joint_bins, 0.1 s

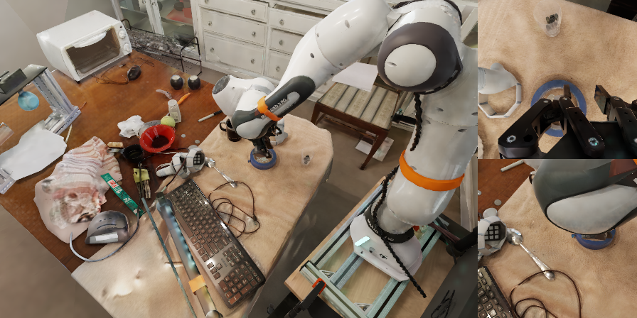R joints 5 15 11 -127 -20 115 -6, 432 61 113, -32 -36 -88, -60 79 -11, 35. Camera 37 560 888, 45 -40 -80, -66 -75 0

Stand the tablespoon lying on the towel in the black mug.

129 130 129 130 131 134 134 105
